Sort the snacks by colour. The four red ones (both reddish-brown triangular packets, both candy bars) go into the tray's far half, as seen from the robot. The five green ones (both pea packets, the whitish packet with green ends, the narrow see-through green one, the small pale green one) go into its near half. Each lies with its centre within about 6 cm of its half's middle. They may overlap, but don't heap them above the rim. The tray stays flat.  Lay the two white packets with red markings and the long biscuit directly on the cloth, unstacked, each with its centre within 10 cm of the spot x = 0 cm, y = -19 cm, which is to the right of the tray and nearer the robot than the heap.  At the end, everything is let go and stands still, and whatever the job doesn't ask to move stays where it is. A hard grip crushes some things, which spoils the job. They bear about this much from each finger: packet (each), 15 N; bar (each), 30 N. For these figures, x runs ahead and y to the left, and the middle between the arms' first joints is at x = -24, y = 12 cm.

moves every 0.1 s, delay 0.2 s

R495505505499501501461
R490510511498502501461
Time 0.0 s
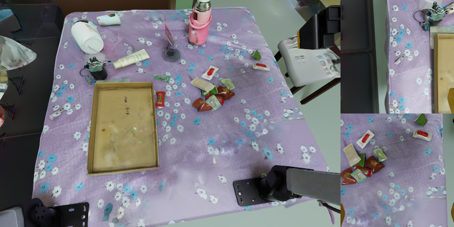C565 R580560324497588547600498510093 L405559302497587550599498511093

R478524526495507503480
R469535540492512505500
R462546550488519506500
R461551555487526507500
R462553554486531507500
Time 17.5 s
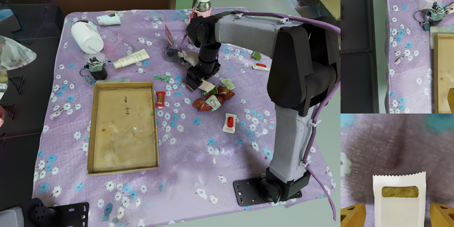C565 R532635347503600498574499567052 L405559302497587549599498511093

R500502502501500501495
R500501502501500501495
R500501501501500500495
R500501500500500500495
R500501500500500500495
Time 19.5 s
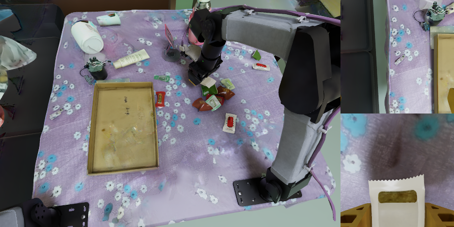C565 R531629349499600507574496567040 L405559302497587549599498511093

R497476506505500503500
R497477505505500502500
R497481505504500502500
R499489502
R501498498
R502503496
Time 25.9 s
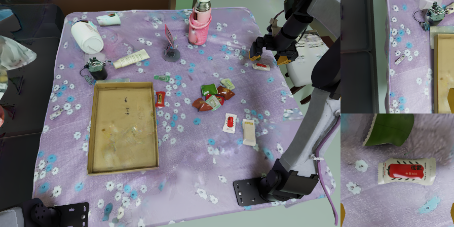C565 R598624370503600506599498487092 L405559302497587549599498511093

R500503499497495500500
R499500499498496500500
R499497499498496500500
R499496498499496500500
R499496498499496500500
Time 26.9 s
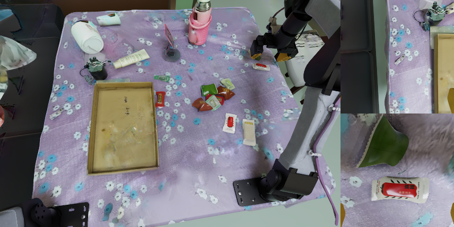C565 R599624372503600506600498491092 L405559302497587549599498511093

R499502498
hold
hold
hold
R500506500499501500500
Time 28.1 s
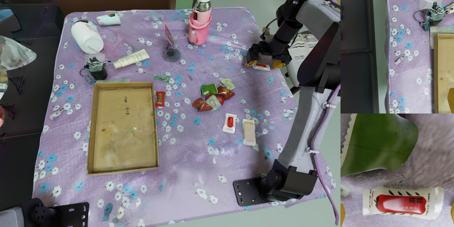C565 R599635370501600496600499491092 L405559302497587549599498511093

R503506506504503499495
R504505506503503499495
R503505504503503499495
R503504504503503500495
R503505504503503500495
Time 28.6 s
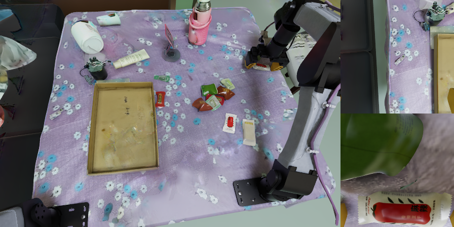C565 R598636369501600496600499491088 L405559302497587549599498511093

R503505503502503500495
R503505502501503499495
R503504502501503499495
R502504501501502500495
R502504501501502500495
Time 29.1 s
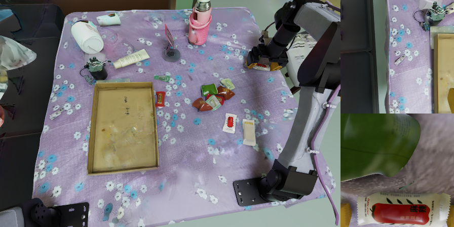C565 R599636369501600496599499490079 L405559302497587549599498511093

R502504501501501500495
R501504501500501500495
R501504500500501500495
R500504500500501500495
R500504500500500500495
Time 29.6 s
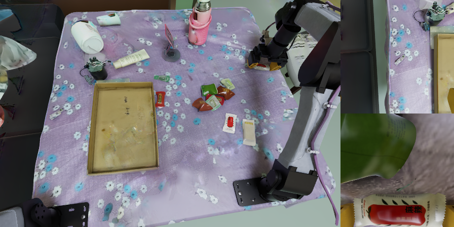C565 R599636370501600497599499489071 L405559302497587549599498511093

R500504500500500500495
R500504500499500500495
R500504499499500500495
R500504499499500500495
R500504499499500500509
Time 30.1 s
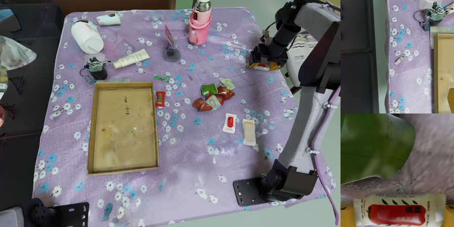C565 R599636370501600498599499489067 L405559302497587549599498511093

R500499500500500500500
R501494501501500500500
R501480504505500499500
R502465507509500498500
R502457509511500498500
R503449511513500497500
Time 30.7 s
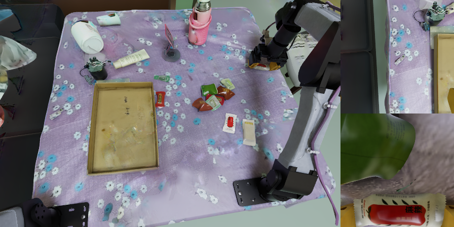C565 R599637370501600498599499489067 L405559302497587549599498511093

R502450511512500497500
R501455509510500498500
R501463507508500498500
R501467506507500498500
R501467506507500498500
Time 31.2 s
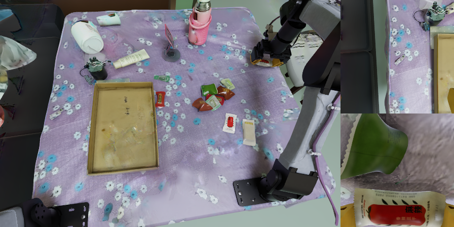C565 R600632372502600503599498488067 L405559302497587549599498511093

R501467506507500498500
R501469506507500498500
R500474505505500499500
R500485502
R499497498
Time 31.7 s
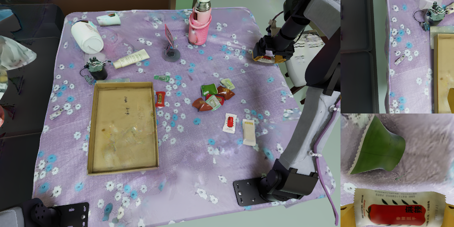C565 R600625374503599510599498488067 L405559302497587549599498511093

R498506494497499500500
R498506495497499500500
R499506496
R499506496
R499506497
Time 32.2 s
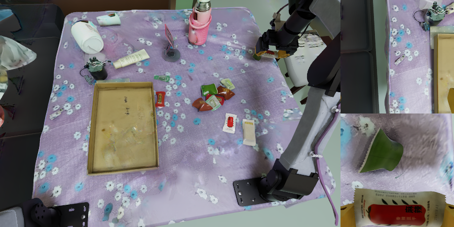C565 R600622374504599511599498488067 L405559302497587549599498511093

R499506497
R499504499
R500502500
hold
hold
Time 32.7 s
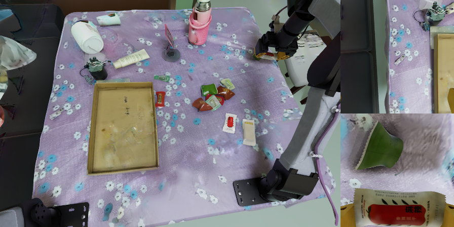C565 R600623373504599510599497488067 L405559302497587549599498511093

R496501493496498501500
R493501485493495502500
R484500463490486501500
R476500445489477501500
R468495430493465501500
R465487435501457500500
R466486440507452501500
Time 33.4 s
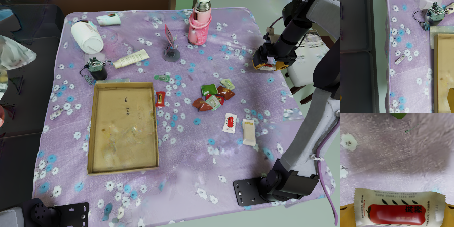C565 R594627354501600492600500504067 L405559302497587549599498511093

R467491445509450501500
R471506453508455501500
R475519460507461501500
R485530482506473501500
R492535500506483501500
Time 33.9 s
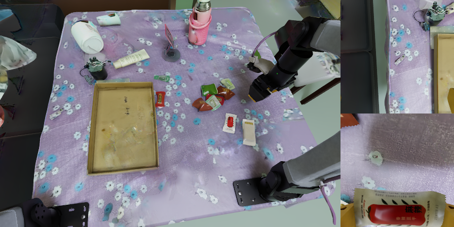C565 R581625323502600494583502556067 L405559302497587549599498511093

R497528514507491501500
R498522516507494500500
R498518513504496500500
R498515509502497501500
R498514507
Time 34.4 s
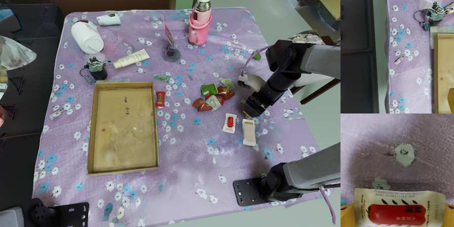C565 R580633321502600498575500566067 L405559302497587549599498511093

R497513505
R497512504500499501523
R497510503500499501523
R497509503500499501513
R497509502
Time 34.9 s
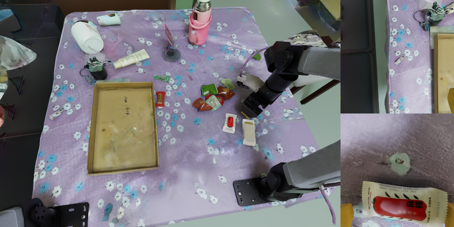C565 R580635322502600500574499567089 L405559302497587549599498511093

R497509503
R498508502
R498505501
R499502501
R499502500
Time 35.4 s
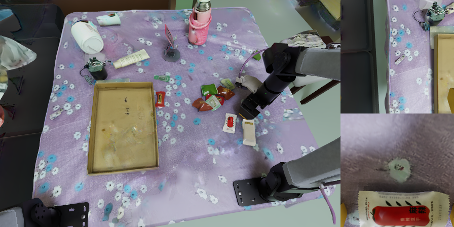C565 R580636323502600500574499567089 L405559302497587549599498511093

R499502500
R499502500
R499502500
R499502500
R499502500
R499502500
R499502500
R499502500
R499502500
R499502500
R499496500
R499491500
R500474503
R500458505
R506450525500498500473
R512449540500497500473
R520464556498495500485
R525486559494494501500
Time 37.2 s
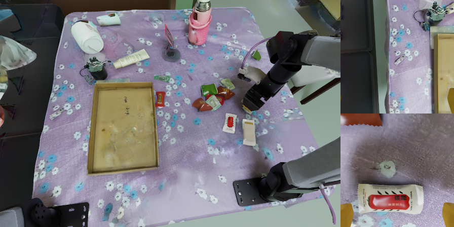C565 R580624333502600505572495569063 L405559302497587549599498511093

R528498559491494501500
R527498560492493501500
R525494562501493499500
R525493560509493498500
R523497547512494497500
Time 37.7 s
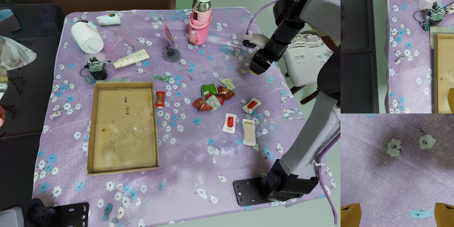C565 R590623367503600507567493574062 L405559302497587549599498511093

R522501544515496497500
R518506534513497497500
R515507530511498498500
R511503522508499499500
R509501514505500499500
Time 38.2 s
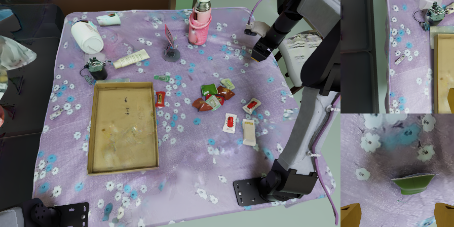C565 R595625381505598520562482576062 L405559302497587549599498511093

R509497511504501499500
R508494510504501500500
R508494509504501500500
R508495508504501500500
R507496506503501500500
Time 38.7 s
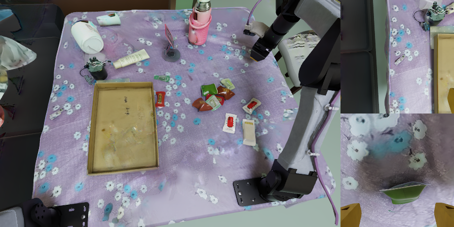C565 R595626383505597522562480576062 L405559302497587549599498511093

R504497505
R501498503
hold
hold
hold
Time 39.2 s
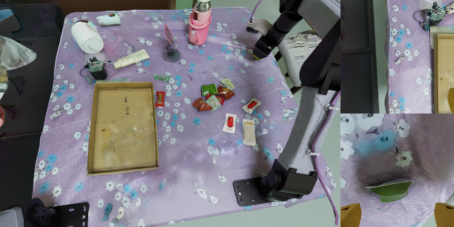C565 R597625384506597525562477575062 L405559302497587549599498511093

R498501499
R498501499
R499501499
R498501499
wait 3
R499506499498500501500
R500511499496499501500
R501522498492499501500
R502528498488498501500
R503526495487499502500
R502522489486499502500
R502514484487500502500
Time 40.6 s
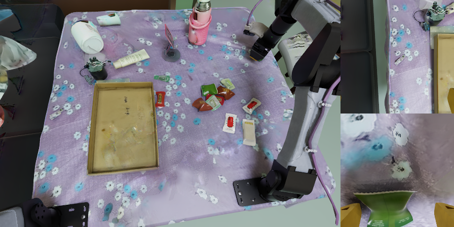C565 R598633388505598521561481577062 L405559302497587549599498511093

R501509483489500502500
R501508483490500501495
R501508483491500501495
R502503484494500501495
R502497487496500500495
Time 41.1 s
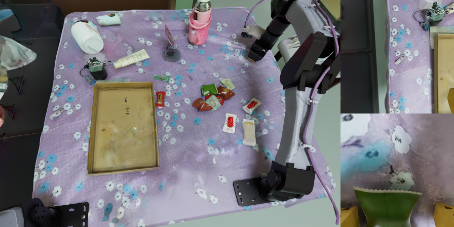C565 R598636388503599515561486578058 L405559302497587549599498511093

R503484490503500499495
R504470493511501497495
R505462497514501496495
R507454508517501496495
R509456518517501496495
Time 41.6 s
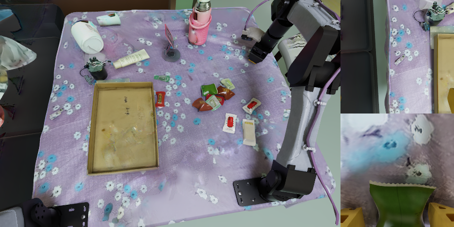C565 R597635382503599514561487578049 L405559302497587549599498511093

R508464513513501496495
R506472507508501497495
R505477502505501498495
R505477502505501498495
R505477502505501498495
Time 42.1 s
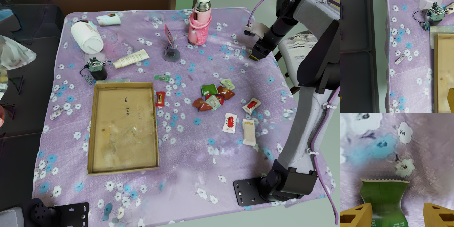C565 R597630386504597525561478576040 L405559302497587549599498511093

R505478502505501498495
R504483501504500498495
R503492500502500498495
R502501499499500499495
R501506499498500499495
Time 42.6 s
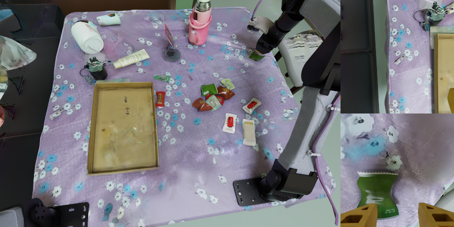C565 R598623387505595531561472575031 L405559302497587549599498511093

R501506499498500500495
R501506499498500500495
R500506499498500500495
R500506499498500500495
R500506499498500500495
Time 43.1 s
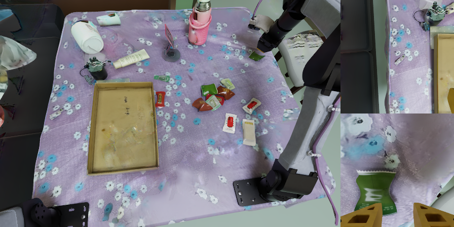C565 R598623387506595531560472575022 L405559302497587549599498511093

R500505499498500500495
R500505499
R500506499
R499507498
R499506498
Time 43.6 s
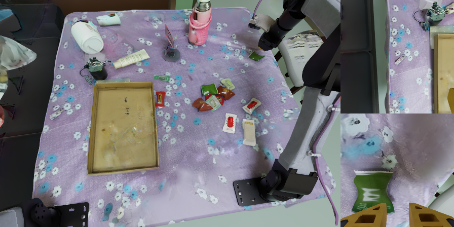C565 R599622387506595531560471574016 L405559302497587549599498511093

R499502498
R500500499
hold
hold
hold
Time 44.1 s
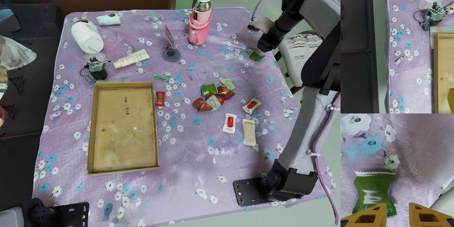C565 R599624387506595530560473575016 L405559302497587549599498511093

hold
R499500500501509503540
R499500499501518506540
R498501498501534511540
R497502496501548516520
R497502496501558519511
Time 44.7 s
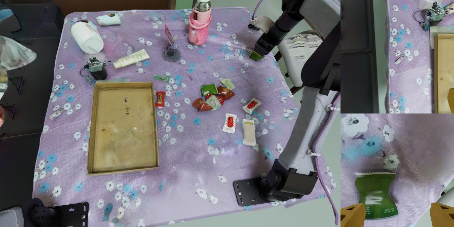C565 R599624387506595529569475567064 L405559302497587549599498511093

R496502496501564520500
R496502496501567521500
R495502496502570521500
R495503496501572521500
R494504496501574522500
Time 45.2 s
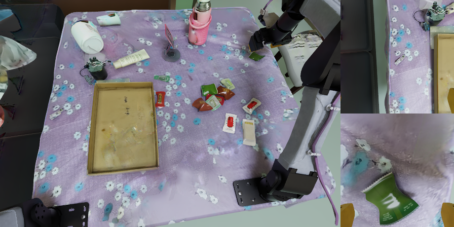C565 R598624385506596526600493504075 L405559302497587549599498511093

R494504496501569520500
R494504496500564518500
R494503497500545513500
R495503497500528508500
R496502499500515505500
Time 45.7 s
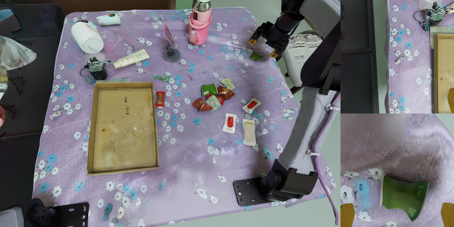C565 R598625384505597523573512433075 L405559302497587549599498511093

R496502499500509503500
R496502499499505502500
R495502499499504502500
R497502499
R498501499
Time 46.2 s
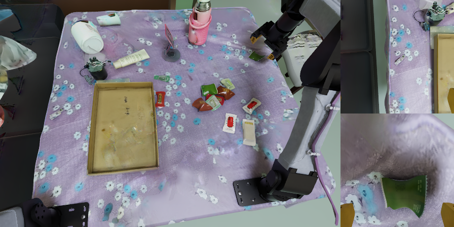C565 R597625384505597522564514424075 L405559302497587549599498511093

R498501500
R498501500
R498500500
hold
hold
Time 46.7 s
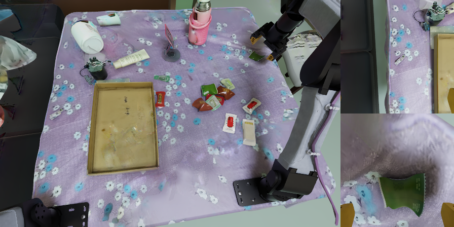C565 R597625384505598521562514423075 L405559302497587549599498511093

hold
R499505500499498500500
R499510500497498500500
R499520500493496500500
R498528500489495501500
R498529497488495501500
R497526492488496501500
R497517489490497501500
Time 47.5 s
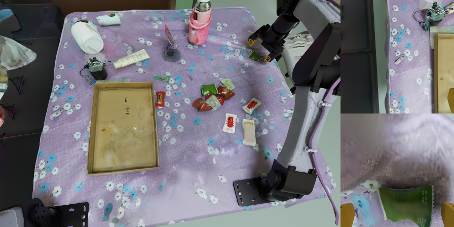C565 R598633387504599515563510423075 L405559302497587549599498511093

R498509491493497501500
R498507492495497501495
R499506492495497500495
R499501494497497500495
R499496496500498500495
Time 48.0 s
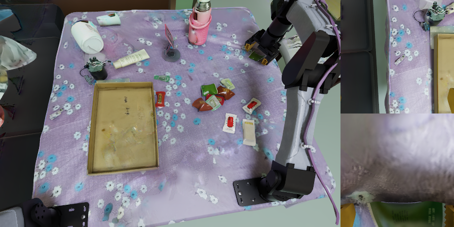C565 R597636385503600509564505423071 L405559302497587549599498511093

R500482499507498498495
R500468503514498497495
R501460506517498497495
R502453517521498496495
R503457522520498497495
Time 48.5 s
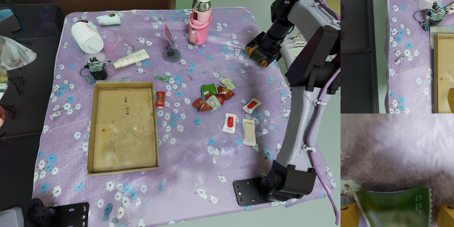C565 R596635380503600508564504423062 L405559302497587549599498511093

R503465519516498497495
R502475514511498498495
R501480509508498498495
R501481507507498498495
R501481507507498498495
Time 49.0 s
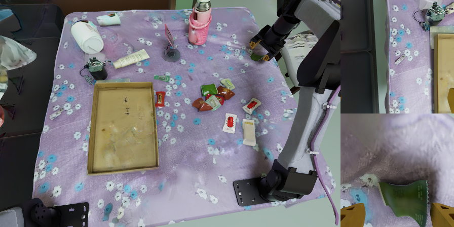C565 R597629384505598519564512424053 L405559302497587549599498511093

R501481507507498499495
R501483506506498499495
R500489504504499499495
R500498501501499500495
R500504499499500500495
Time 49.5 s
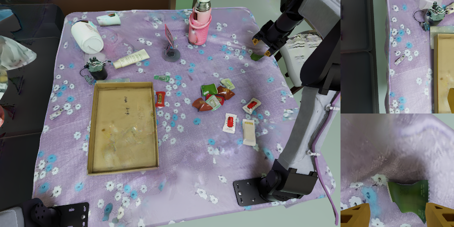C565 R597623386506596526565516426044 L405559302497587549599498511093

R499506498498500500495
R499506498499500501495
R500506498499500501495
R500504499499500500495
R500500501500500500495
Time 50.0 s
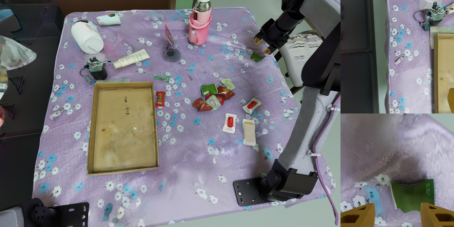C565 R597624386506597526566516426035 L405559302497587549599498511093

R500499502500500500495
R500499502500500500495
hold
hold
hold
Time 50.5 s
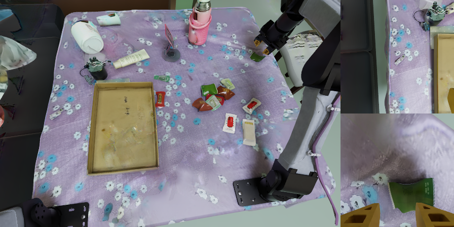C565 R597624386506596526566516426027 L405559302497587549599498511093

R500503499
R500505498
R500506497
R500506497
R500505497498500500540
R500505497498500500540
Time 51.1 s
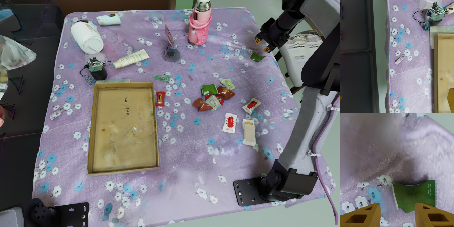C565 R597623387506596527566517427027 L405559302497587549599498511093

R500505498499500500527
R500505499499500500507
R500505498
R500505498
R500505498
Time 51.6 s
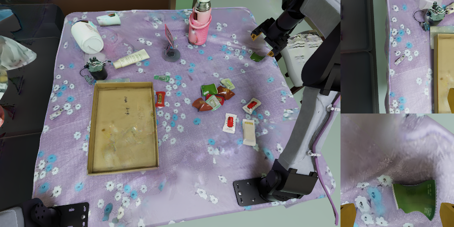C565 R597623387506596527566517427072 L405559302497587549599498511093

R500505497
R499508493496499500500
R499511489493498501500
R499521489489497501500
R499529489485495501500
R500527493486496501500
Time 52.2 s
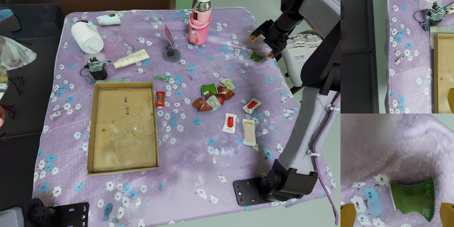C565 R597626385505597523567513427072 L405559302497587549599498511093

R500521494488497502500
R499509493491499501500
R499502494494500501500
R499501493495500501495
R499500493496500501495
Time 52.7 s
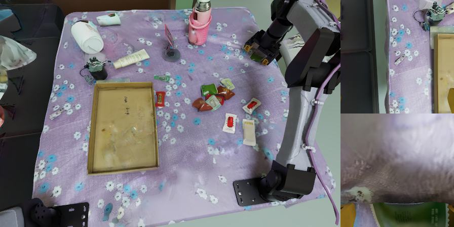C565 R597636385503599510569505428072 L405559302497587549599498511093

R500500494496500501495
R500500495497500501495
R500500496498500500495
R500500496498500500495
R500500497499501500495
